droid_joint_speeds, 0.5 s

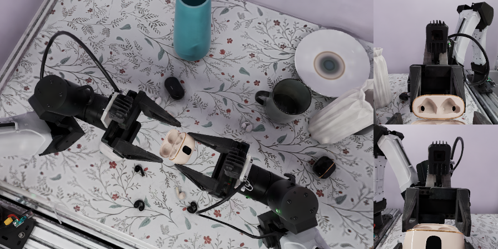R joints 42 115 54 77 -45 12, 279 20 233, 2 98 20, 100 -2 2, 54. L joints -30 104 47 72 63 -14, 282 63 241, -6 -99 11, -100 6 1, 65. Camera 185 -14 757, 25 10 -96, 37 -93 0

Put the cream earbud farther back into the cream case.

[0.00, -0.01, 0.00, 0.00, 0.00, -0.01, 0.47, 0.26, -0.41, 0.32, -1.82, 0.16, 1.24, 0.45]
